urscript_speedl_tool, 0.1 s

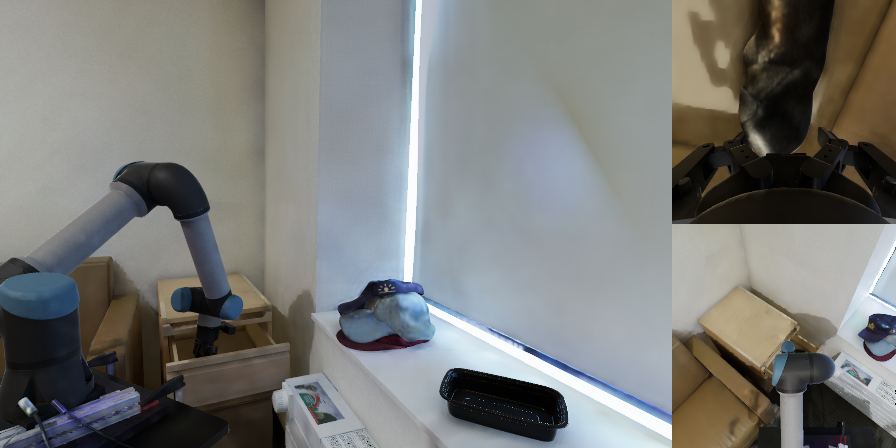R -434 670 1253, -11 98 -19, 63 -8 -77, 84. Camera 506, 0 13 99, 100 -2 0

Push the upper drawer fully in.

speedl(in_tool([0.003, 0.042, -0.273, 0.00, 0.00, 0.00]), a=5)
rq_move(1)
